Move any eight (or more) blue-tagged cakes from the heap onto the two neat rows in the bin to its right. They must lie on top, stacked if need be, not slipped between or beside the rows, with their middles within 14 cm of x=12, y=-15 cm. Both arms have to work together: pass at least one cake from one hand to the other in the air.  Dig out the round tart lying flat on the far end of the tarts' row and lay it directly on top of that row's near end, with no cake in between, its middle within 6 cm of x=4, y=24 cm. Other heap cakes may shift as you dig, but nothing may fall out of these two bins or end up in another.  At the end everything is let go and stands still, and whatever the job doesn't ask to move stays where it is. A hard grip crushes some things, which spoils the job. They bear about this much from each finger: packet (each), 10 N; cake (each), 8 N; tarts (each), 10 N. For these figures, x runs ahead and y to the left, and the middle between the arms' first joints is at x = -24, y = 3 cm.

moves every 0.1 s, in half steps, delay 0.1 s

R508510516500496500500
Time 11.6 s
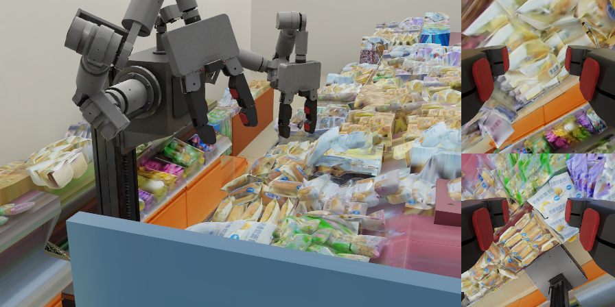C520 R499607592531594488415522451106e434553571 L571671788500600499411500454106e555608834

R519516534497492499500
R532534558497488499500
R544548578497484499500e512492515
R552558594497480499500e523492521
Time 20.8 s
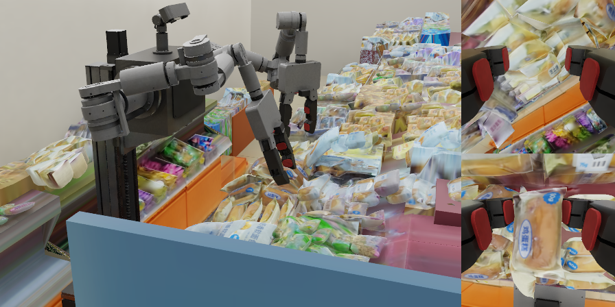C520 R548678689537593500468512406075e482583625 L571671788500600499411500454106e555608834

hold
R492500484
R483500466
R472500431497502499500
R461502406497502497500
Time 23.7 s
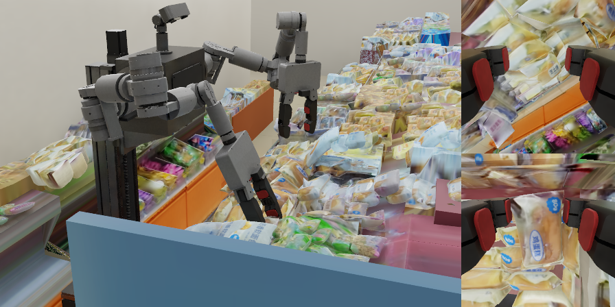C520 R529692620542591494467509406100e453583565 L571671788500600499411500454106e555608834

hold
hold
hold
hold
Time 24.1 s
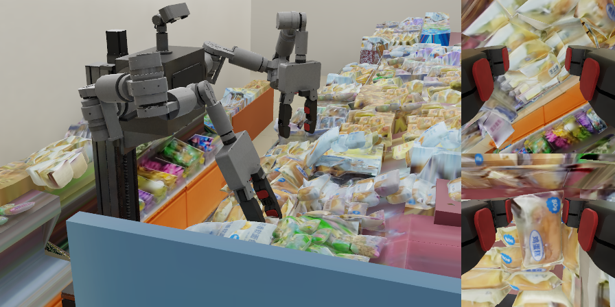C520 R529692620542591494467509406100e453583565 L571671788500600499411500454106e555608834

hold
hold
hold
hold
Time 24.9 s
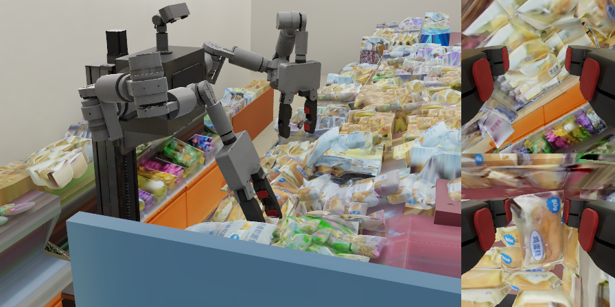C520 R529692620542591494467509406101e453583565 L571671788500600499411500454106e555608834

hold
hold
hold
hold
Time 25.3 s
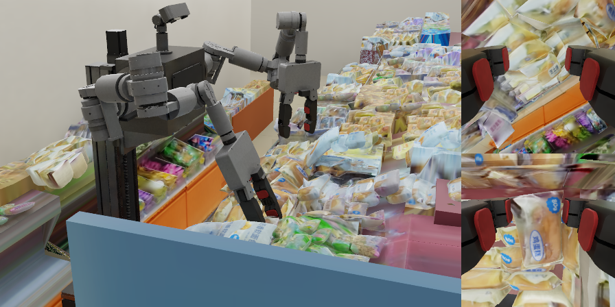C520 R529692620542591494467509406102e453583565 L571671788500600499411500454106e555608834

hold
hold
hold
hold
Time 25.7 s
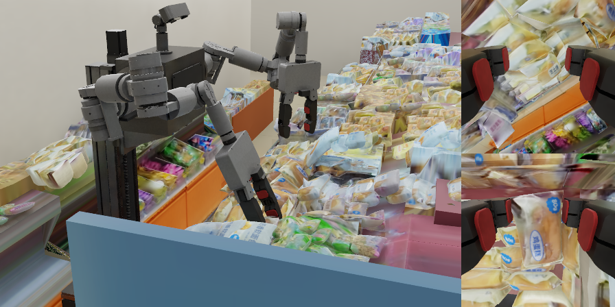C520 R529692620542591494467509406098e453583565 L571671788500600499411500454106e555608834

hold
hold
hold
hold
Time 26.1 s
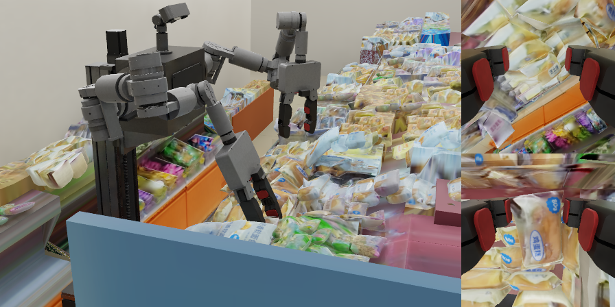C520 R529692620542591494467509406100e453583565 L571671788500600499411500454106e555608834

hold
hold
hold
hold
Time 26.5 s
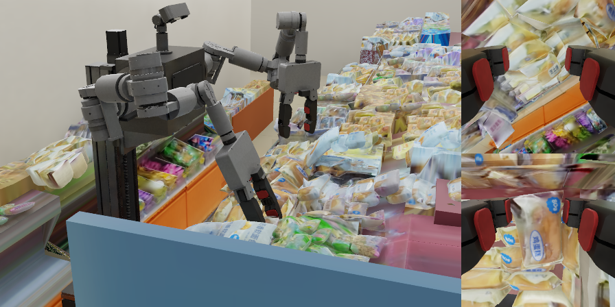C520 R529692620542591494468509406102e453583565 L571671788500600499411500454106e555608834

hold
hold
hold
hold
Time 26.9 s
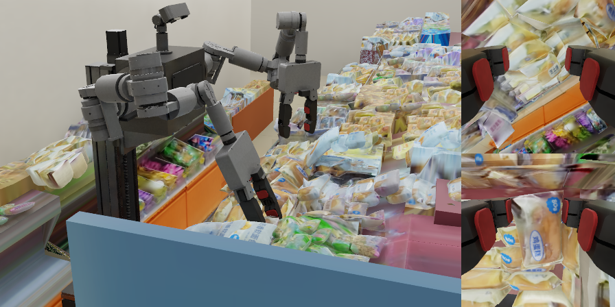C520 R529692620542591494468509406098e453583565 L571671788500600499411500454106e555608834

hold
hold
Re498480505
Re496476506
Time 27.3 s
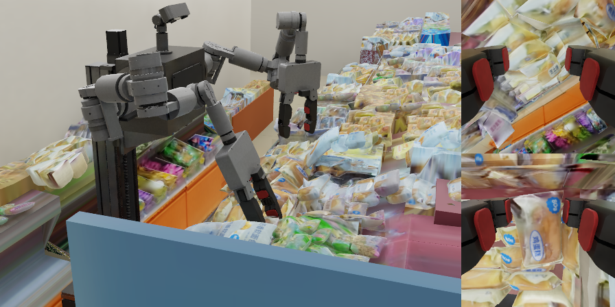C520 R529692620542591494468509406100e452582565 L571671788500600499411500454106e555608834

R496480501
R492462501
R485440512500500500509
R481422524501500502505
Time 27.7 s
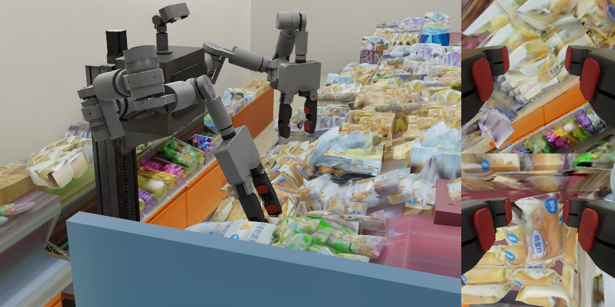C520 R528686620542591494467509406104e452577567 L571671788500600499411500454106e555608834

R484450572504504511500e529436562
R486482616508506521500e570448596
R487496633508504523500
R488500635506504523500
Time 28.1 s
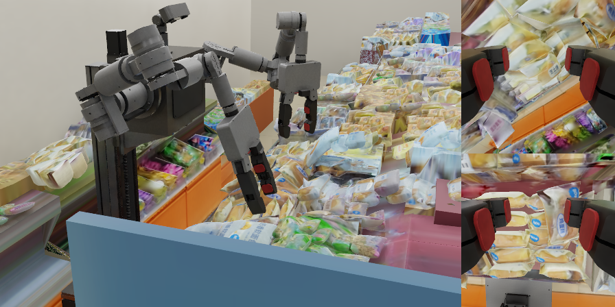C520 R525677638533594497464509407106e459568579 L571671788500600499411500454106e555608834

R489502630506506523500
R489502630508506521500
R491502631508506521500
R494502632506506521500
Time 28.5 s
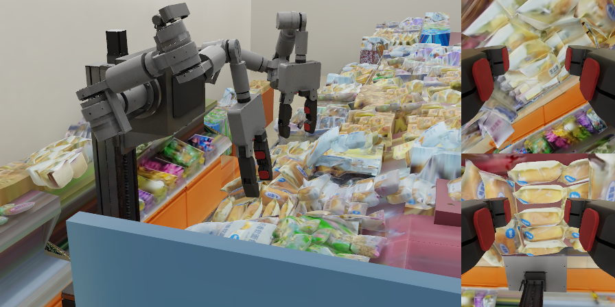C520 R523676667516599502459509409106e473569603 L571671788500600499411500454106e555608834

R494508617506506521500
R496516604507506519500
R500528564503504508500
R503538526
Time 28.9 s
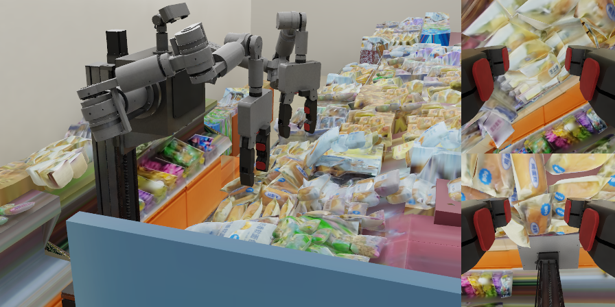C520 R521680693501600508454508412106e480575626 L571671788500600499411500454106e555608834

R507522506e506518511
R512504498e503508508
R510500498
R511498496
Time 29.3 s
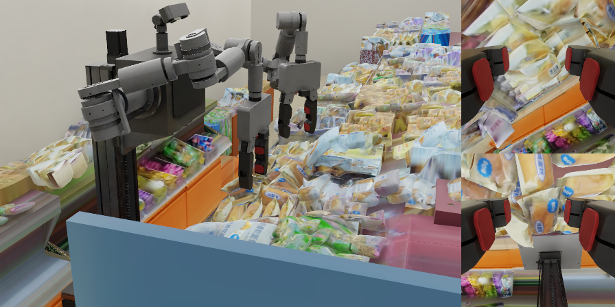C520 R520683694501600508454507412106e481578628 L571671788500600499411500454106e555608834

R511498496
R511498496
R508500497
hold
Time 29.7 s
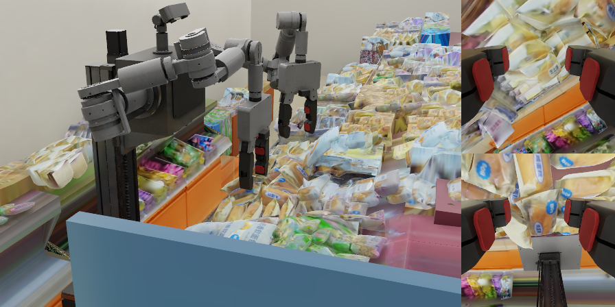C520 R521683693501600507454507412106e481578628 L571671788500600499411500454106e555608834

hold
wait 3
R501508502
R501516502
R501510502
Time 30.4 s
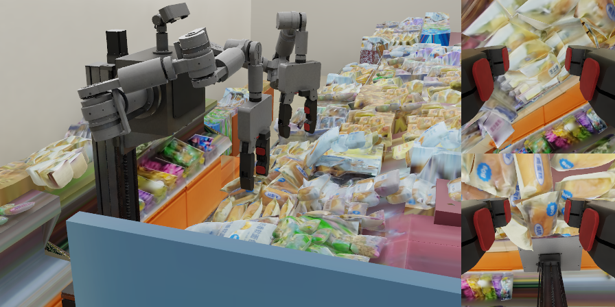C520 R522684693502600507453507412106e481578628 L571671788500600499411500454106e555608834

R502510499
R503516501
R501512502
R501512502e505520502
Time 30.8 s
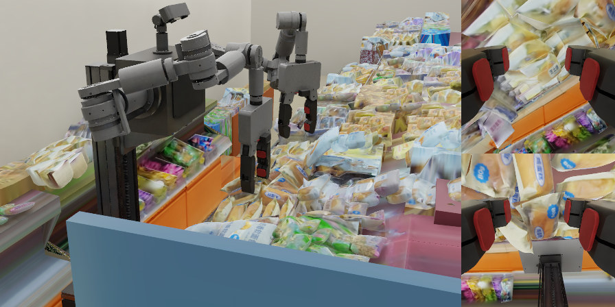C520 R522686693502600507453507412106e481580628 L571671788500600499411500454106e555608834

R503516501e507524502
R502510499
R500510500
R500514500
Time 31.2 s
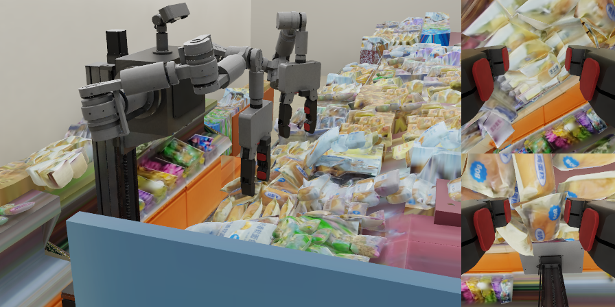C520 R522689693502600507453507412106e482583628 L571671788500600499411500454106e555608834

R500512500
R500512500
R501512502
R501512502
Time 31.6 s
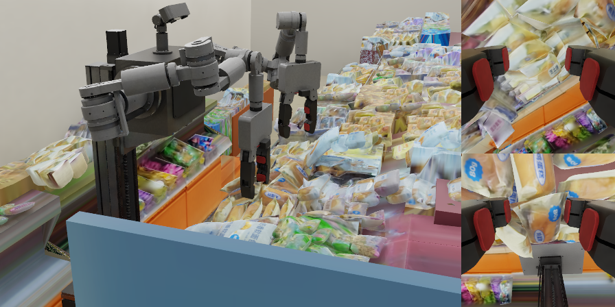C520 R522692693502600507453507412106e483584628 L571671788500600499411500454106e555608834

R500512500e503518503
R500512500e503520503
R503510501
R500512500
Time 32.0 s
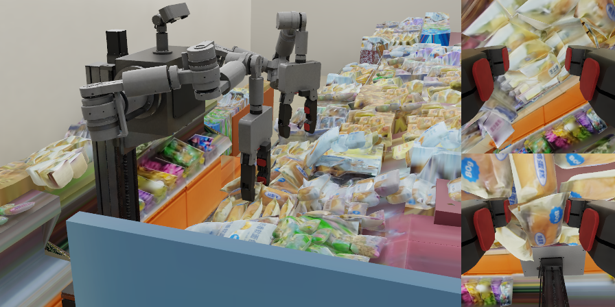C520 R523694693502600507453507412106e483587628 L571671788500600499411500454106e555608834

R500508500
hold
hold
hold
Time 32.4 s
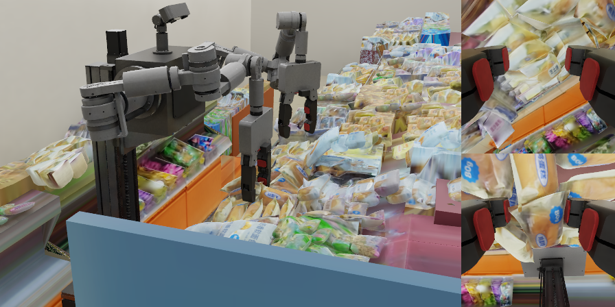C520 R523695694502600507453508412106e483588628 L571671788500600499411500454106e555608834

R500500500500498500470
R500500500500500500470
hold
hold
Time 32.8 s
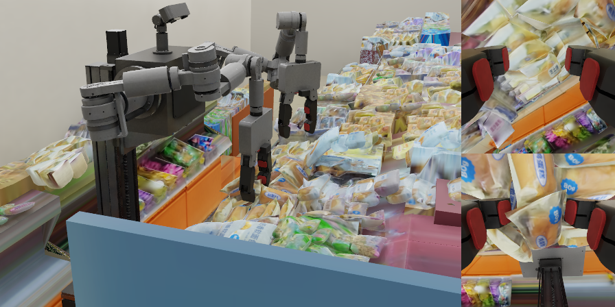C520 R523695693502600506453507412076e483588628 L571671788500600499411500454106e555608834

R500500500501498502507
hold
R498500501500500500506
R500500500500500500506
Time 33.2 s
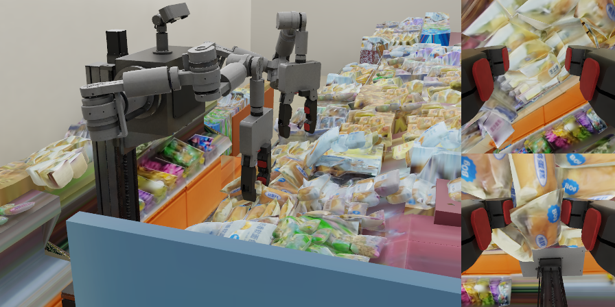C520 R523695693502600507454507412075e483588628 L571671788500600499411500454106e555608834

hold
R500500500500500500505
R498500501500500500506
R500500500500500500505
R500500500500500500505
R500500500500500500505
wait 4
R498488501
R494474502
R491462503
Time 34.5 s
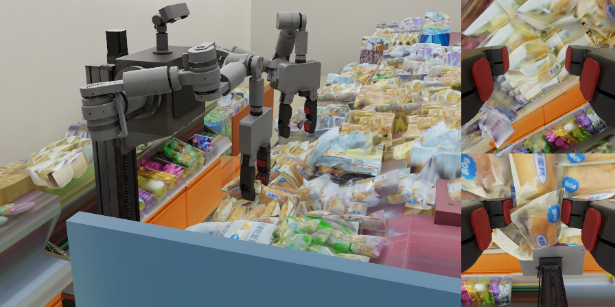C520 R522693694501600507454507412076e483586628 L571671788500600499411500454106e555608834

R488454502
R487440505
R485430506
R487444505
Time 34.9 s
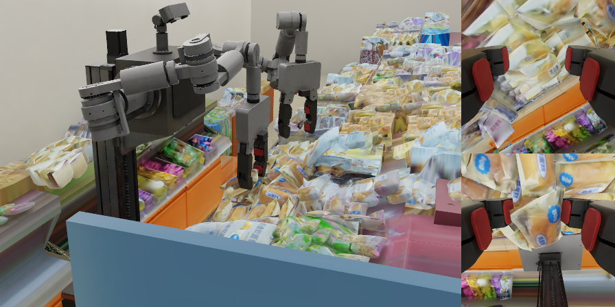C520 R519681695501600507454507411076e482581629 L571671788500600499411500454106e555608834

R491460503
R496480501
R499496496
hold
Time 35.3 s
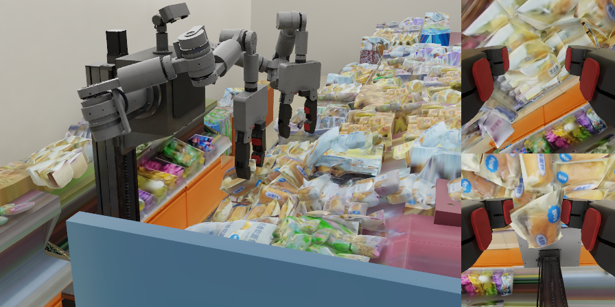C520 R518675695502600507454507411076e480577630 L571671788500600499411500454106e555608834

hold
hold
hold
R499490485499504503500
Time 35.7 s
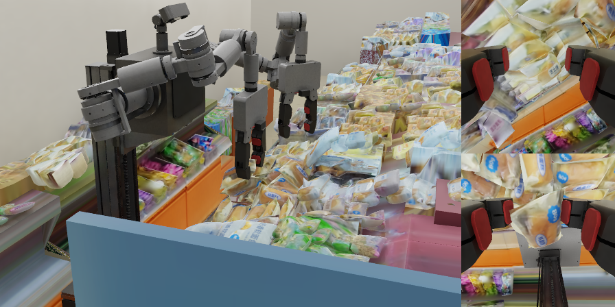C520 R518675695502600507454507411076e480577629 L571671788500600499411500454106e555607834

R497480474498506505500
R491494441497512510500 Le497478520
R488512415499516513500 Le496474523
R482524394498522518500
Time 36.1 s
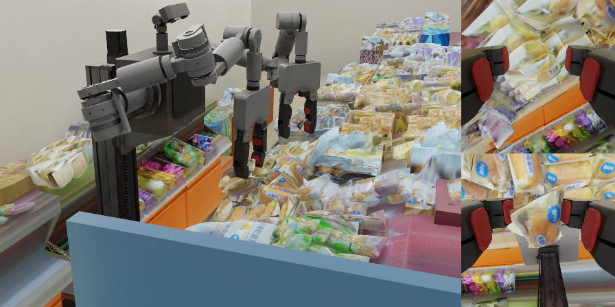C520 R516674684496600506446503416076e480577623 L571671788500600500411500454106e555606835

R480528384497524520500
R481530379498524522500
R481530381498524522500
R484534399496522518500 Le497482514
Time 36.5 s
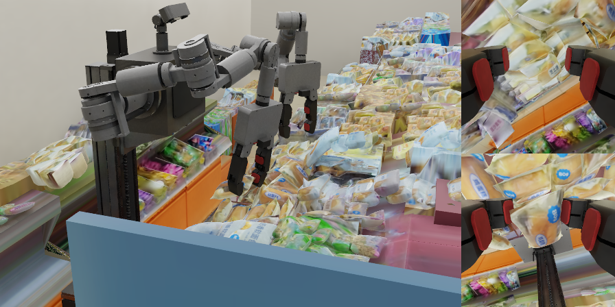C520 R512680659481598506432491427076e481582610 L571671787500600499411500454106e554605836

R486538418497518516500 Le497484514
R491542452499510509500
R495544481
R498536494
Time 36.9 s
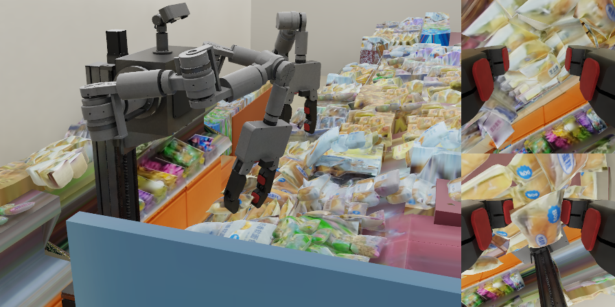C520 R510688647474596506427485433076e480587604 L571671787500600499411500454106e554604838

R499526498
R502514499
R502504499
R500500500500500500529
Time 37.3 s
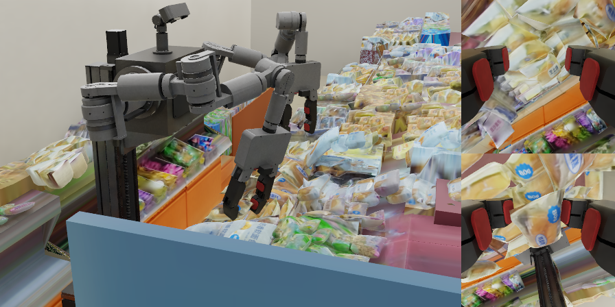C520 R510693647474596507427485433076e481590603 L571671787500600499411500454106e554603838

R500500500500500500529
R500500500500500500505
hold
hold
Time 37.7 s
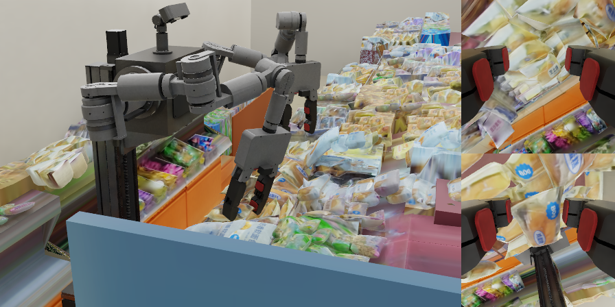C520 R510693647474596507427485433097e481590603 L571671787500600499411500454106e554603838

hold
R500500500500500500505
hold
hold
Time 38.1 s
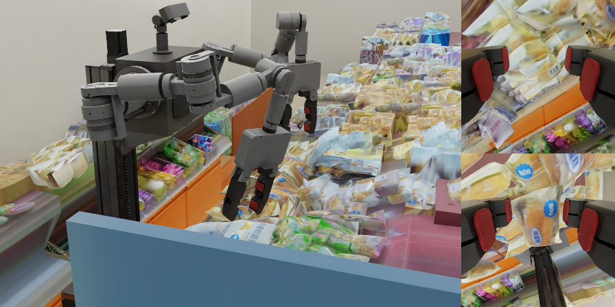C520 R510693647474596507427485433096e481590603 L571671787500600499411500454106e554603838

hold
hold
hold
hold
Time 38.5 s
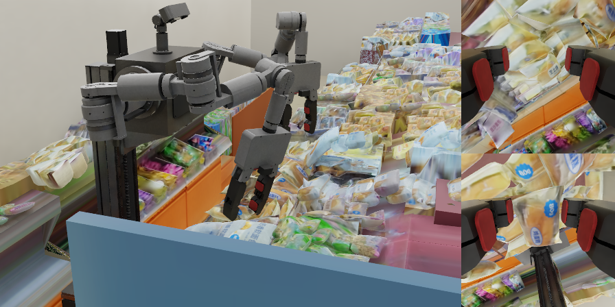C520 R510693647474596507427485433101e481590603 L571671787500600499411500454106e554603838

hold
hold
hold
hold
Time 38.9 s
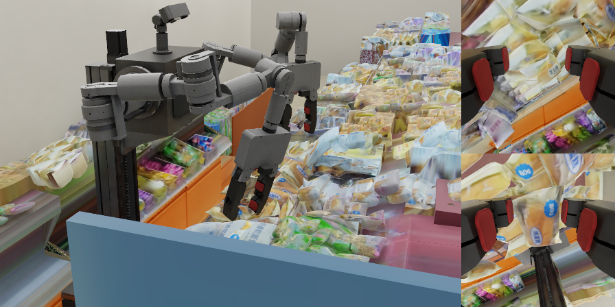C520 R510693647474596507427485433102e481590603 L571671787500600499411500454106e554603838

hold
hold
hold
hold
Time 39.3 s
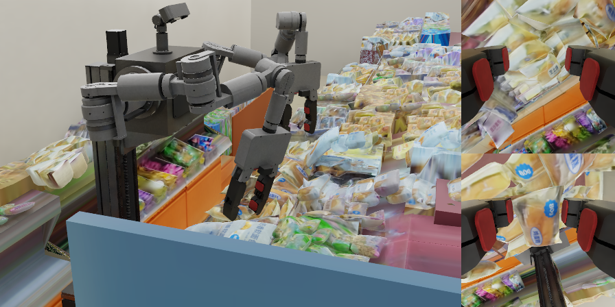C520 R510693647474596507427485433102e481590603 L571671787500600499411500454106e554603838

hold
hold
hold
hold
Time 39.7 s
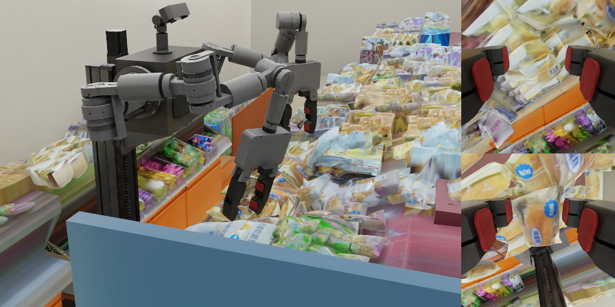C520 R510693647474596507427485433101e481590603 L571671787500600499411500454106e554603838

hold
hold
hold
hold
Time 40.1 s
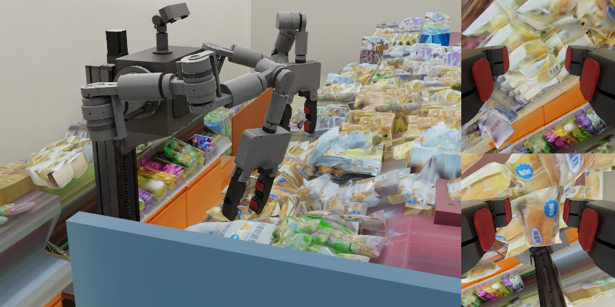C520 R510693647474596507427485433102e481590603 L571671787500600499411500454106e554603838

hold
hold
hold
hold
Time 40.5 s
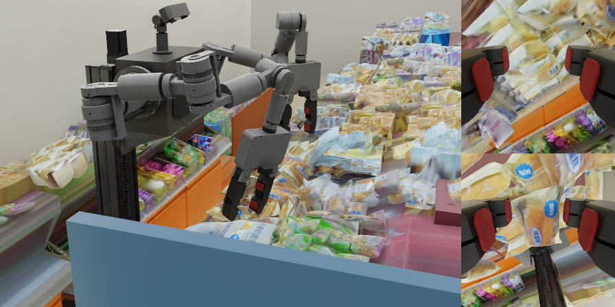C520 R510693647474596507427485433097e481590603 L571671787500600499411500454106e554603838

hold
hold
hold
hold
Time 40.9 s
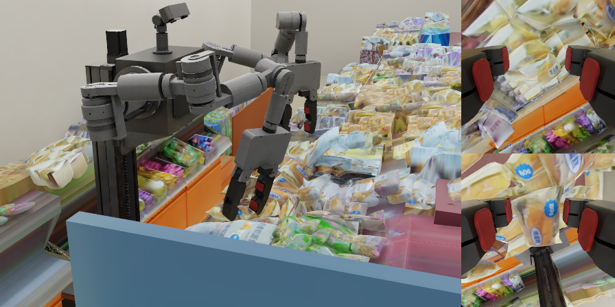C520 R510693647474596507427485433095e481590603 L571671787500600499411500454106e554603838

hold
hold
hold
hold
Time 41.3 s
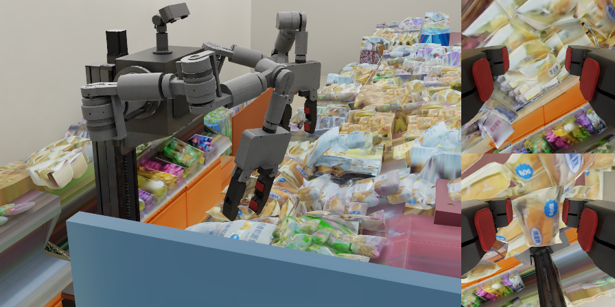C520 R510693647474596507427485433097e481590603 L571671787500600499411500454106e554603838

hold
hold
hold
L495498481499496498500
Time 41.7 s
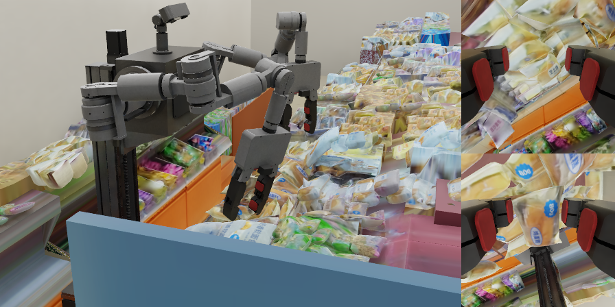C520 R510693647474596507427485433099e481590603 L571671787500600499411500454106e554603837

R500498500 L492496460499492496500
R502482499 L483494425500484494500
R506466498 L475492398501478491500
R506440493500500500508 L472488378498476490500
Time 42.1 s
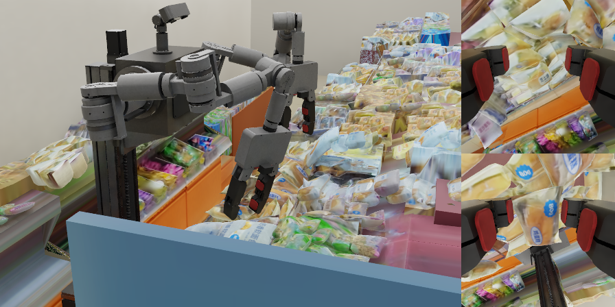C520 R511690647474596507427485433102e480587602 L567670773504600500418503443106e556601825

R503422490500500500507 L471488370498474488500
R484424461512508487500 L470488366500474487500
R478458463514508486500 L482492423500486494500e495514400
R467454446519514482500 L482492423499484492500
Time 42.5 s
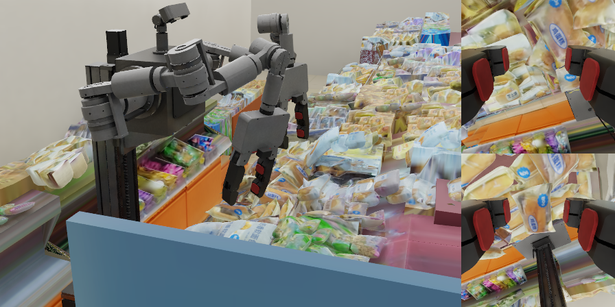C520 R509676640480597512424493435106e469581588 L561667749512599500428508432106e556599799

R453440426530518472500 L475490388500474489500
R440436407532522467500e296518311 L464490364498474490500
R446444411529522470500e294534363 L470494374498474488500
R451452424527518475500 L475500388498474488500
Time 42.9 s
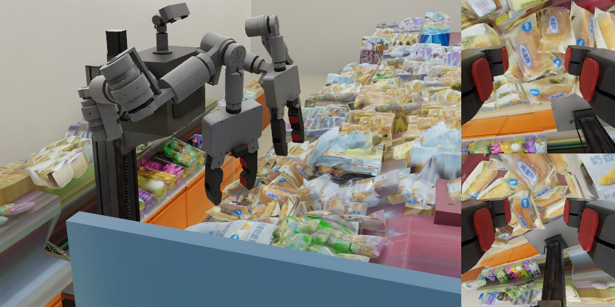C520 R499665627501595532418519446106e442582559 L556666728517598502442512419106e550599778

R466464444520514480500 L489518430500484494500
R478476463512510487500 L502534470
R489486483506504493500 L504524494
R496496495 L501508497
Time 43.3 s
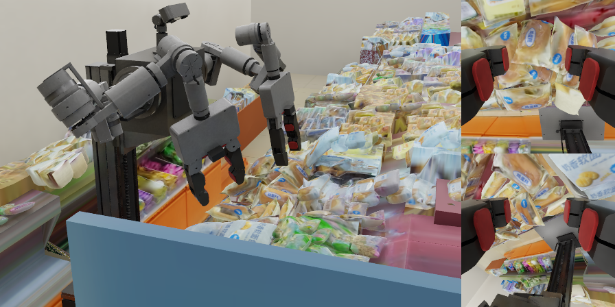C520 R492658616515589543417536456106e415587549 L554670715521598504450514414106e542600765

hold
hold
hold
L503512501
L507526502
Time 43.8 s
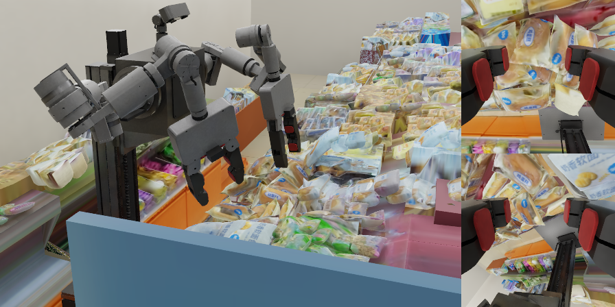C520 R492658616516588544418536457106e414588549 L554671715521598504450514414106e543601766

L511536502
L512538504
L508528504e499536503
L504520500e497530497
